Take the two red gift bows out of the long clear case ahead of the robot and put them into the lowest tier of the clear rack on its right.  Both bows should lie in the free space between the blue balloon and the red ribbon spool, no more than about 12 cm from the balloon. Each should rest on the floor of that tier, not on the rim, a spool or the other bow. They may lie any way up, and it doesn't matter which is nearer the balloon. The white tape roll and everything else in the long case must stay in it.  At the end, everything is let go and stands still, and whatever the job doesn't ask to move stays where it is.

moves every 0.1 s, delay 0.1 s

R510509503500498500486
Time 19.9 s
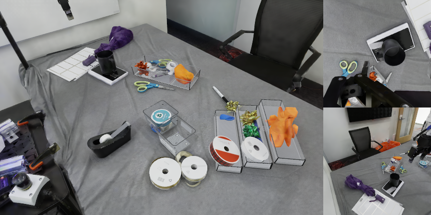C542 R402573468505599510456493590088e338475363

R520517505500496501486
R531526508500493501489
R540531509500490502500
R540529510500490501500
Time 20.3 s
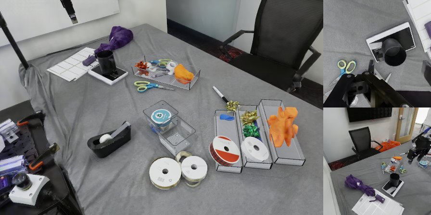C542 R406579469503599511453492588074e343475367

R542529512499488501500
R541528513499487501500
R540526513499487501500
R541527513500487501500
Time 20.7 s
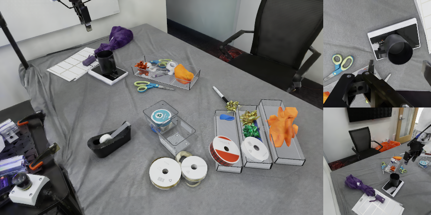C542 R415587471500599510445491583074e351477373

R543528513500486501500
R541527512500486501500
R542528513500485502500
R543529513500485502500
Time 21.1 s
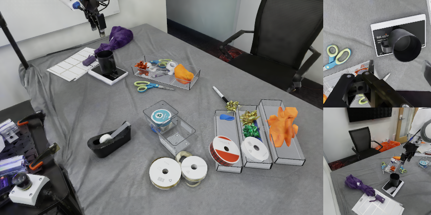C542 R425595474497599510436490576074e361481380

R541528513500486501500
R542529513499486501500
R542530512499485501500
R540528512499486502500
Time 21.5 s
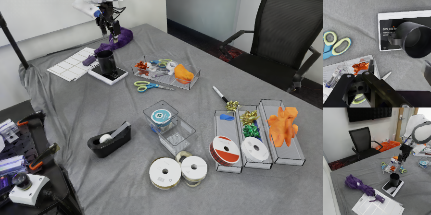C542 R435604477494599510427489567074e372488386

R540529510499486502500
R541530510498486502500
R539529509498487502500
R539530510498488502500
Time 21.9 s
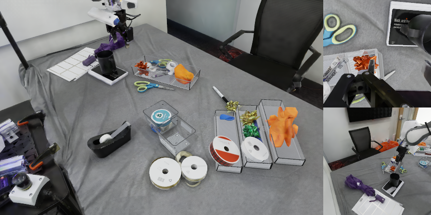C542 R445613480491599509419487558074e381496392

R538531510499489502500
R536529509499490502500
R528522506499492501500
R525518505499494501500
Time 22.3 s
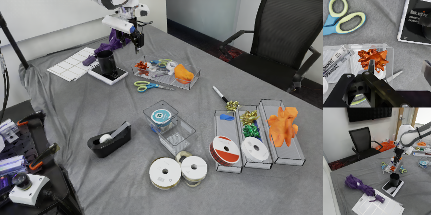C542 R455623483488599508414485550074e390507396

R522515504498495500500
R520513503498496500500
R518512502498497500500
R516510501498497500500
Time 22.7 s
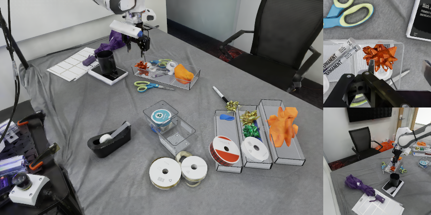C542 R459627485488599508414485548074e394512398

R514509500498497500500
R513507499498497499500
R512507499
R512506499
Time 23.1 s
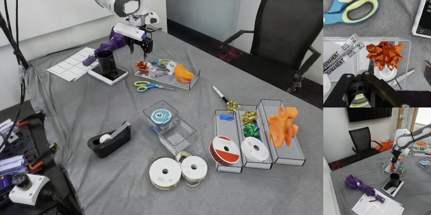C542 R462630486487599508413485548074e396516400

R511505499
R509503498
R507502497
R505500497
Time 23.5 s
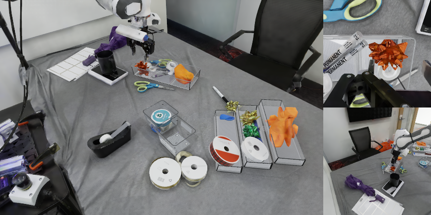C542 R463632486487599508413485548074e397519400

R505499496
R504499496
R504499496
R504499497
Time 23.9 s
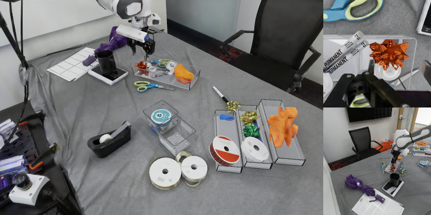C542 R464632486487599508413485547074e397519400

R502500499
hold
hold
hold
